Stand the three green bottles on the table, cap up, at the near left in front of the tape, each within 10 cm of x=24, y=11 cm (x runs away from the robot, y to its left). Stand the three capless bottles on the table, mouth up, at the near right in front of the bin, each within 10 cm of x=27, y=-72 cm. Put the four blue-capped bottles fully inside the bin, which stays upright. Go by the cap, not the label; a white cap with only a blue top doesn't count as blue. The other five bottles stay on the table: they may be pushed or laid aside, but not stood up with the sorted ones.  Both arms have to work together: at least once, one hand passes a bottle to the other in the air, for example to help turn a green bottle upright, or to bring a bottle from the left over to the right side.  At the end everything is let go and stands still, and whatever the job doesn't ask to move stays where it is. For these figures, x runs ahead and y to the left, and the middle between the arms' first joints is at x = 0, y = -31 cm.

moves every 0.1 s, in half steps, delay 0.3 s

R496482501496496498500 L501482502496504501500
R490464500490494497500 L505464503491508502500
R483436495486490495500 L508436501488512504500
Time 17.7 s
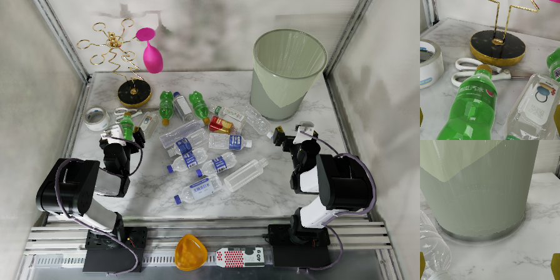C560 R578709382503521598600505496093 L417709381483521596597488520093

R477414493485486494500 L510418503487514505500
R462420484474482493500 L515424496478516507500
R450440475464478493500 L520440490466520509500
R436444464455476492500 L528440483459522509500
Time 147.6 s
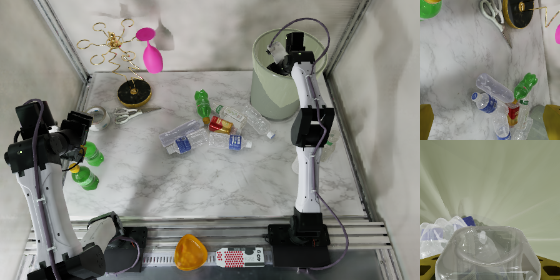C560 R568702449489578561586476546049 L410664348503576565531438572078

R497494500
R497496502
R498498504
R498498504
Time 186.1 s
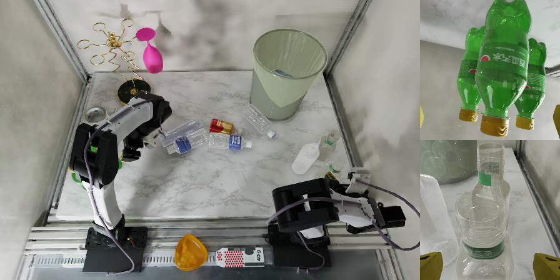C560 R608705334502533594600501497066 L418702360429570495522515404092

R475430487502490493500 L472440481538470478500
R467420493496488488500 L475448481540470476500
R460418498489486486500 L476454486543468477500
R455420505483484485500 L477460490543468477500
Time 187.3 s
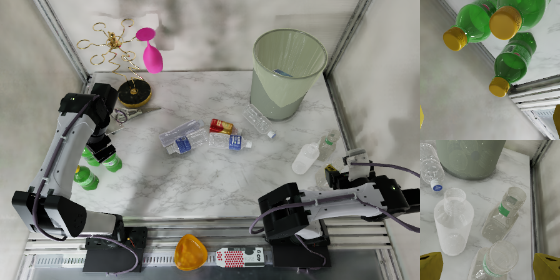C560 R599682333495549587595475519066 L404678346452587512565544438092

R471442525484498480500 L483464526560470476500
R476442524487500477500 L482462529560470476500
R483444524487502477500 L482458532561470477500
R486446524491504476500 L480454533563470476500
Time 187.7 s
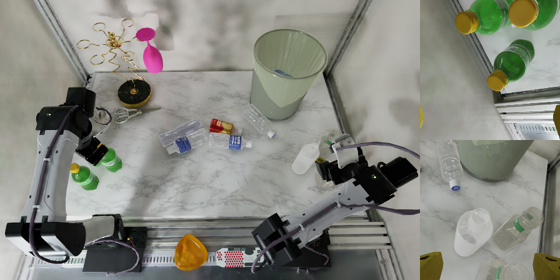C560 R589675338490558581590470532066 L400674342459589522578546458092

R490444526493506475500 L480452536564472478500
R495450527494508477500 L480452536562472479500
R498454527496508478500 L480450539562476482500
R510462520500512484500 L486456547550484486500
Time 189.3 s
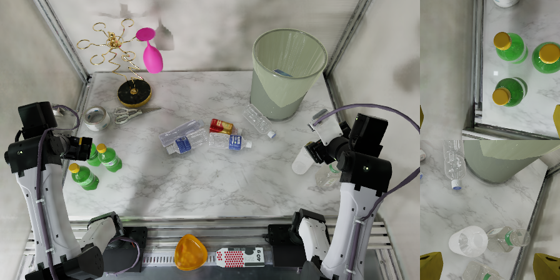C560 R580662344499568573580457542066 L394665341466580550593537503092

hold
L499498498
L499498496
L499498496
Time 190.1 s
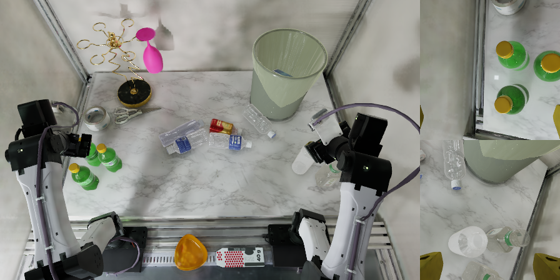C560 R580662345499568573580457542066 L394664343466578552593538504092

hold
hold
hold
hold
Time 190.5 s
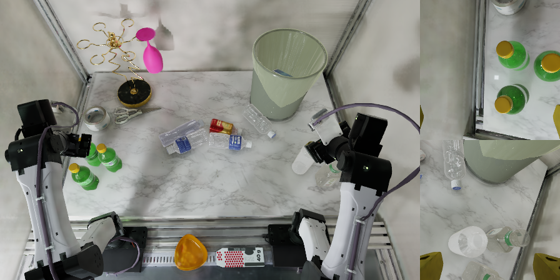C560 R580662345499568573580457542066 L393664343466578552593538504092

hold
hold
hold
hold
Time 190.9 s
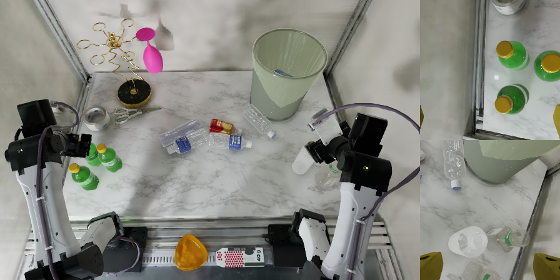C560 R580662345499568573580457542067 L393664343466578552593538504092

done
